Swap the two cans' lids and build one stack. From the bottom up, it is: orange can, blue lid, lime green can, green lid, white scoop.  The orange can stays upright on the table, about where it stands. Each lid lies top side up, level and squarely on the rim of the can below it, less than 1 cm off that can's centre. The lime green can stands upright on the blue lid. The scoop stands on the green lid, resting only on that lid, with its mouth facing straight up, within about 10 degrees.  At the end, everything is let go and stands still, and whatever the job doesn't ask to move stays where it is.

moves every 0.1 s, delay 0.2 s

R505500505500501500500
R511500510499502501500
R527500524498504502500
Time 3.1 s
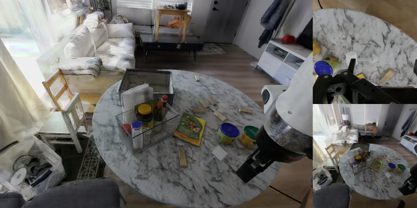C539 R569588301519597517419525448089e658482236

R541500536497506504500
R555499548497507506500
R563497553496507507500
R567497553496508508500
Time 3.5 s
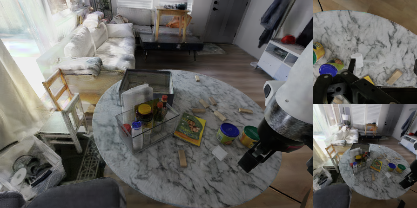C539 R577588310519597513415523452089e659482237

R567497552497508508500
R565508551497508508500
R564519550497508508500
R564541551497507508500
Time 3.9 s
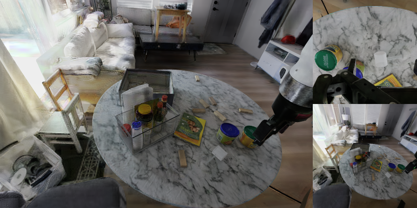C539 R597589328513599507409515461089e662482237

R563560552497507507500
R560577551497507506500
R556587550496507505500
R547587544496506504500
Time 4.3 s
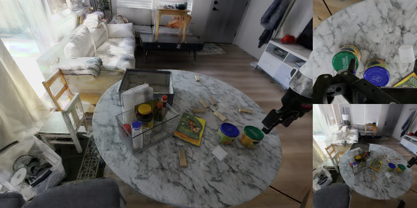C539 R616601343505600504405506469089e659482246

R538585539496505504500
R526569530497503502500
R517554525
R508536518
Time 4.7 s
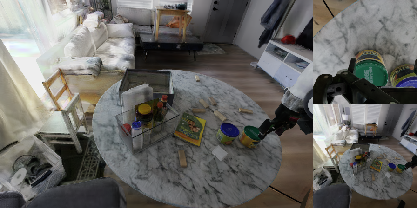C539 R629626353501600501403501476089e652483266

R503524513
R501514509
R501509507
R500505506
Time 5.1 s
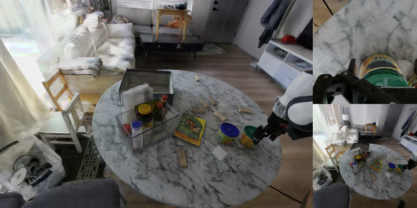C539 R631636357502600500403501476089e648486278

R500503505
R500501505
R500500504
R500500504
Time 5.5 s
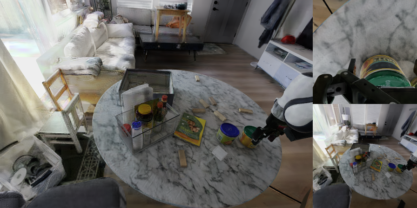C539 R631637357502600500403501476089e647487280

R500500504
R500500503
R501501502
R501501501
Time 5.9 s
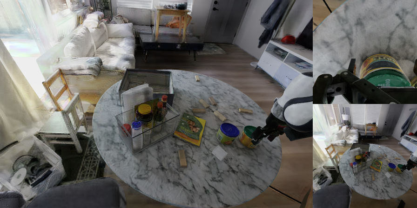C539 R631637358501600500403501476089e647487280

hold
hold
hold
hold
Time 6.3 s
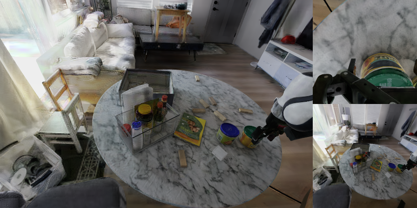C539 R632638358501600500403501475089e647487281

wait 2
R496499508
R492499515
R492500518
R493501517
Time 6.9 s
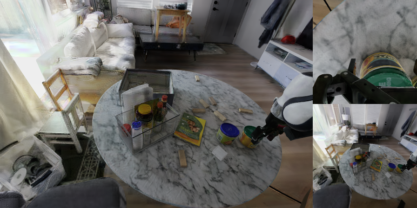C539 R631637359501600501403501475089e646488281

R496502512
R498501507
R499501502
hold
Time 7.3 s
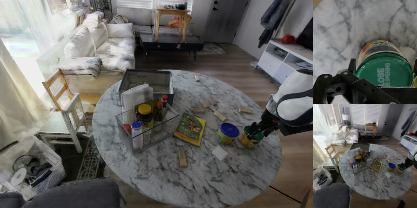C539 R629637365500600502403501475089e645489284

R500499497
R500499497
R500499497
R500499497
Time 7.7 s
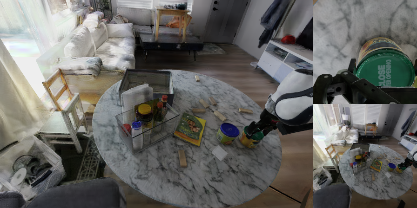C539 R629637365500600502403501475089e645489285

R500499498
hold
hold
hold
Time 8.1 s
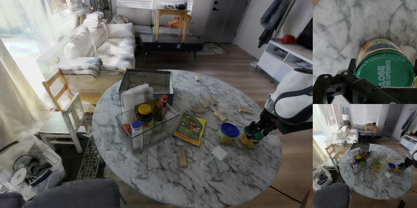C539 R629637365501600500403501475089e645489285

hold
R500500499500501501460
R500500499500501501460
R500500499500501501460
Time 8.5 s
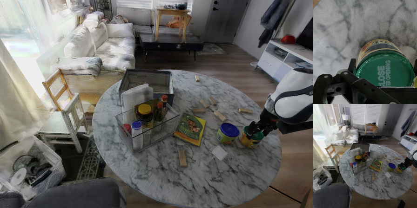C539 R629637365501600500403501475086e645489285

R501500499500500500460
R500498499500499500460
R500495499
R500488498
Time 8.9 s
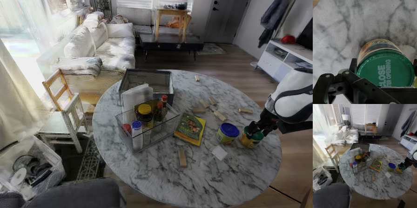C539 R629637365500600500403500476086e645489284

R500480496
R496472487500497500490
R493466478501495500490
R488472462501492500490
R485480448502490500490
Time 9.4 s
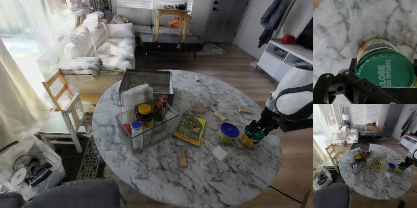C539 R628633363500600498403499475086e646487280

R483488438502489499490
R483492435502489499490
R484515442503490500490
R486536450504492500490
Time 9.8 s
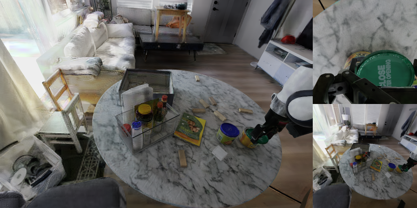C539 R623630349500600497406499465086e648484272

R490547462504493500490
R492550470503495500490
R493542484503497501490
R494534493
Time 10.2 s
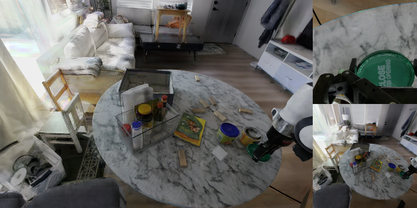C539 R620640335501600498410500457086e647484271

R495525500
R497518503
R497512505
R497509506
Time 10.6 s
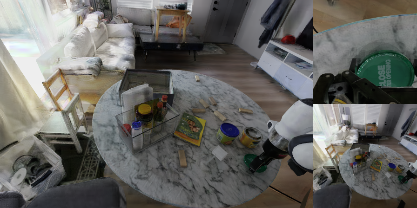C539 R619649332501600498410500457086e642487278

R497505507
R497503506
R498502506
R498501506
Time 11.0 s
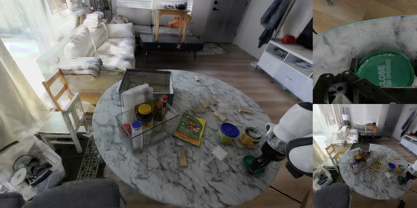C539 R619651332501600498410500457086e641488281

R498501506
R498501506
R498501504
R499501502
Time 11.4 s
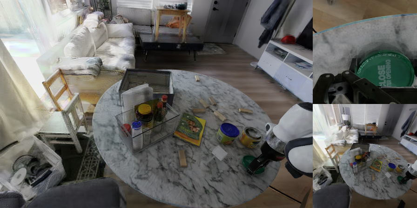C539 R619651332500600499410500457086e641488281

hold
hold
hold
hold
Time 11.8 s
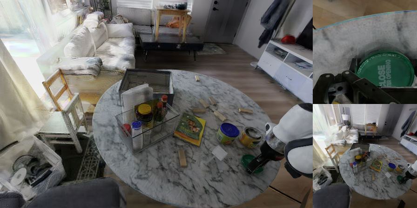C539 R618651333500600500410500456086e640489282

R499499499500500500514
hold
R502499495
R504498492
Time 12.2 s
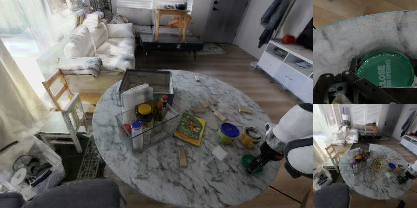C539 R618651333500600500410500456089e640489282

R506494488
R507490486
R504479492500502500500
R500469498500504500500
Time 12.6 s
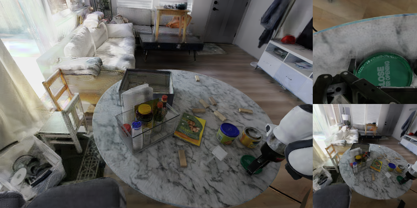C539 R619652331500600500410500456089e641488281

R490452514500512500500
R482439526499520499500
R471437543499529499500
R465440555499535499500
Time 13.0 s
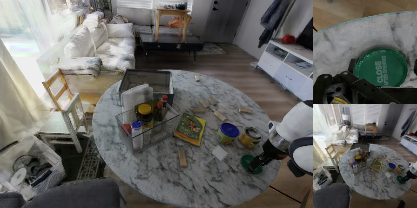C539 R617646333499600500408499461089e643486276

R465459557499537498500
R466478556498537498500
R472494548497532497500
R477505542496527496500
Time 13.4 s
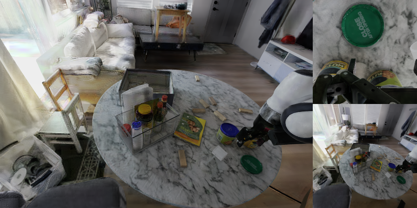C539 R606629349497600502400497493089e645484271

R485519531496520496500
R491528524496515496500
R497529514497509496500
R501525508497506497500
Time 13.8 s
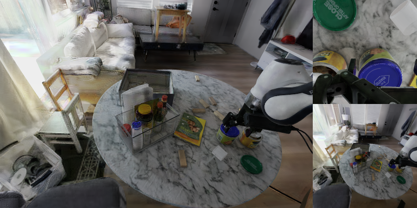C539 R597628360497600502402496518089e641487278

R502519506499504497500
R502513505500503498500
R502507505500502498500
R502504504
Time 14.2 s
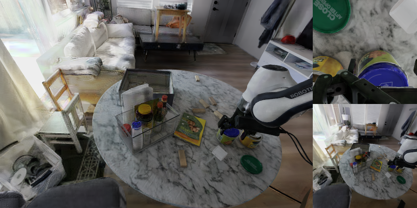C539 R597636362499600500403499523089e637491285

R502502504
R503501503
R503502503
R503502503
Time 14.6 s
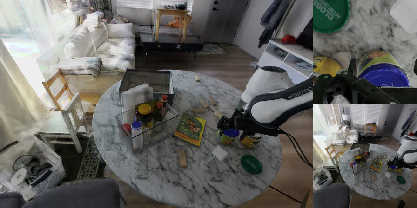C539 R596636362499600500403499523089e636492286

R503502502
R503501502
R503501501
R502500501
R502499500
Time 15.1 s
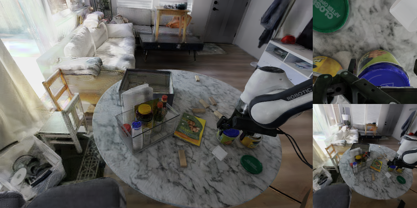C539 R596637363500600500403500524089e636492286

R502499500
R502499499
R502499499
R502499499
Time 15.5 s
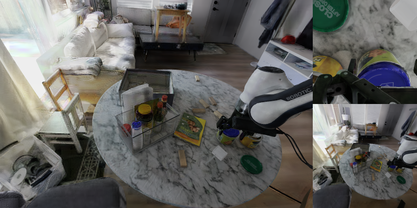C539 R597637363500600500403500524089e636492287

R501499499
hold
hold
hold
R502500505
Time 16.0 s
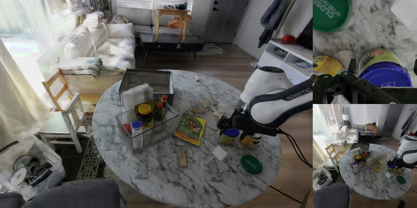C539 R597637363500600500403500524089e636492287

R504501510
R504501513
R504502514
R503503511
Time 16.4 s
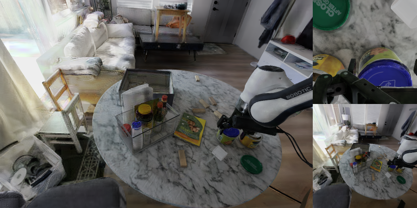C539 R598636364500600500403500525089e636492287

R501503508
R500503505
R499503503
R500503502
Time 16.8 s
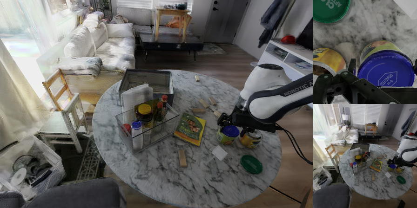C539 R599636367500600500403500526089e636493288

R500503501
R500503501
hold
hold
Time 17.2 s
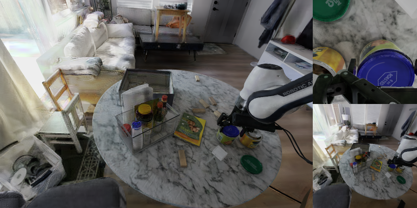C539 R599637367501600500403501524089e636493289

hold
hold
hold
hold
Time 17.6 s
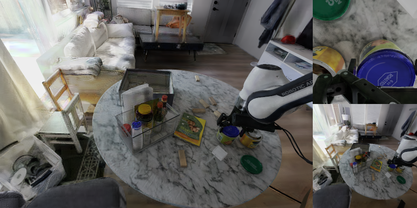C539 R599637367501600499403501524089e636493289

R499499500500501501460
R499499500500501501460
R499499499500501501460
R500500498500500500460
R500498498500500500460
